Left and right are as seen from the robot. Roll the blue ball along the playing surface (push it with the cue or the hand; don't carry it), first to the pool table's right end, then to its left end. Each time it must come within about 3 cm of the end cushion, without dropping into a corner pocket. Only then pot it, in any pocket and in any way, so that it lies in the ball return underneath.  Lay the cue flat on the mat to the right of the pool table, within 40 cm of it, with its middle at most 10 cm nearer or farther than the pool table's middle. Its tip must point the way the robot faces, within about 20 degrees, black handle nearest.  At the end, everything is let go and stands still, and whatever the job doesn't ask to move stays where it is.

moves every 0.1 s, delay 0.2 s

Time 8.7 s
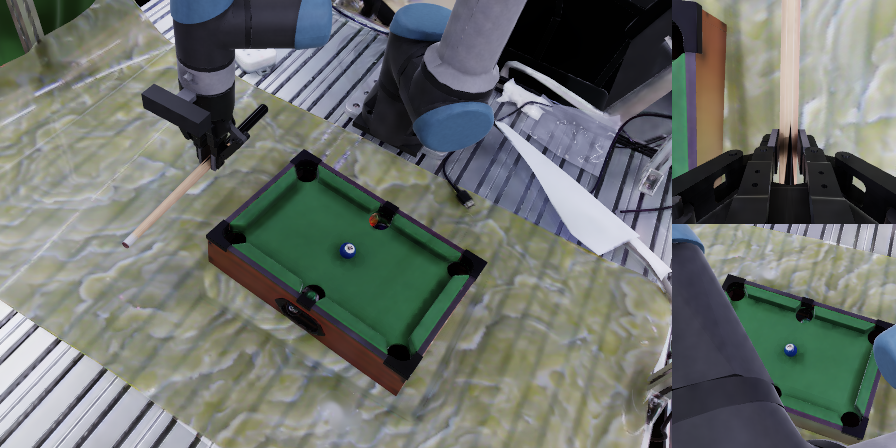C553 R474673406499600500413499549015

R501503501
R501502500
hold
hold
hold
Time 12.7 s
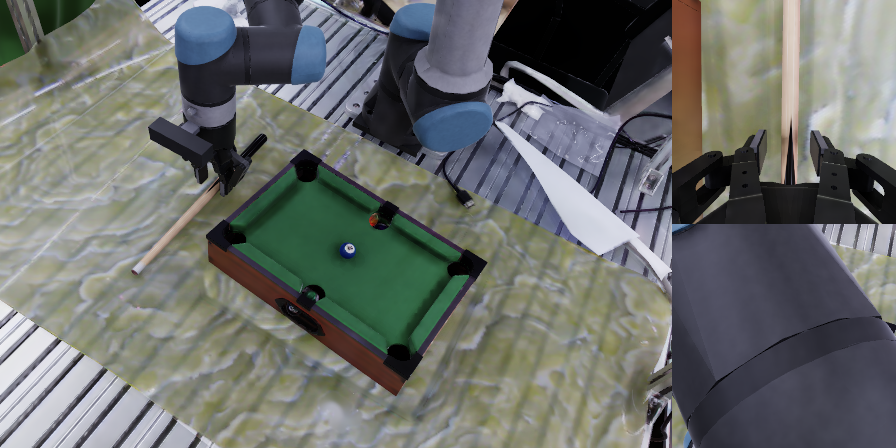C553 R474686406500600500414500551038

R499451500500523500480
R499467500500516500490
R499481499500509500488
R498490499500505501500
R498494499
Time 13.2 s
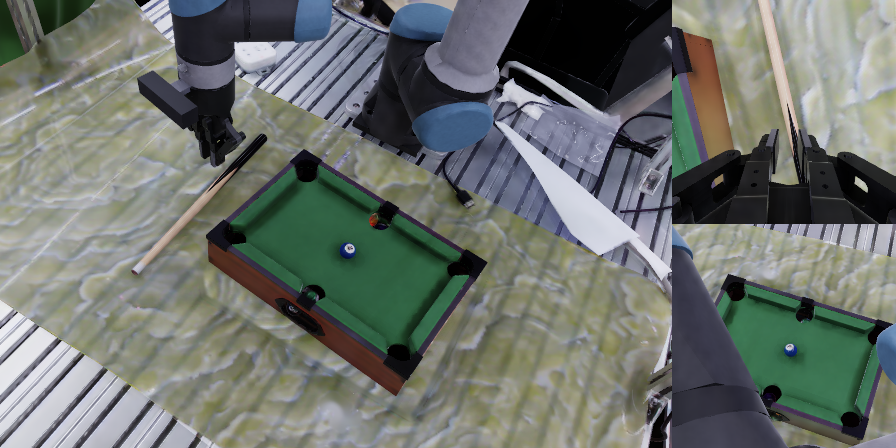C553 R474670406501600500428500569018

R498496499
R498498500
hold
hold
hold
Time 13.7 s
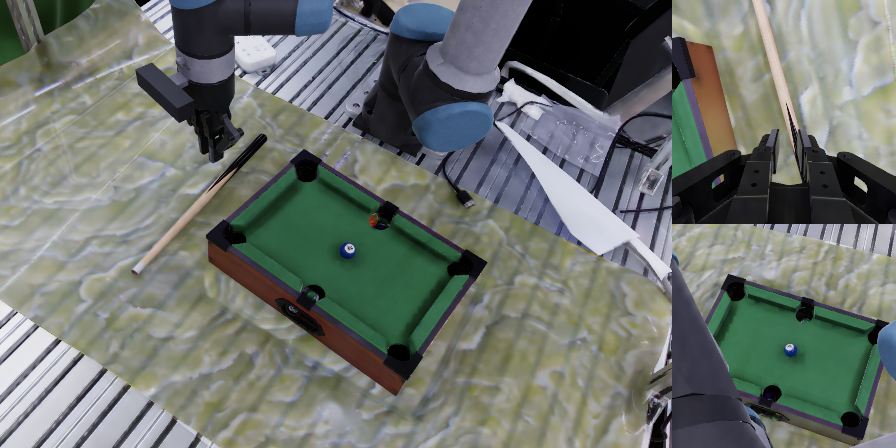C553 R474668406500600500430500572017

hold
R501500499
R503501496500501499500
R506501492500503499500
R511501487500506499500
R515501482500510499500
R520501476500513500500
R525502472500516500500
R531502468500518500500
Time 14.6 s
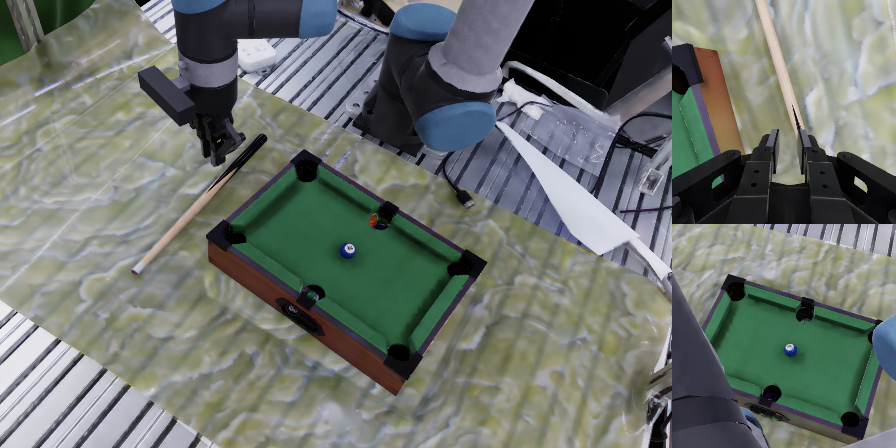C553 R476668403500600500433500574017

R536502465500520499500
R540502463500522499500
R544503462500524499500
R548503461500525499500
R552503461500526499500
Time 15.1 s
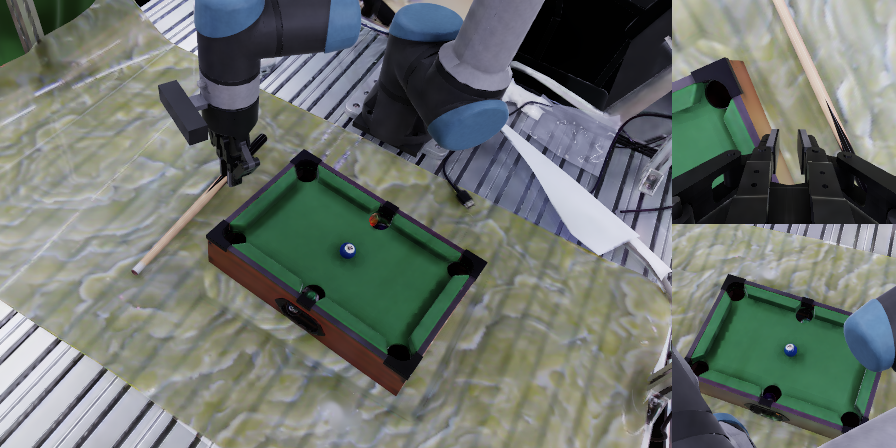C553 R484668394499600500448500586017

R554503462500527499500
R557503464500528499500
R558503466500528500500
R560503469500528500500
R560503472500527500500
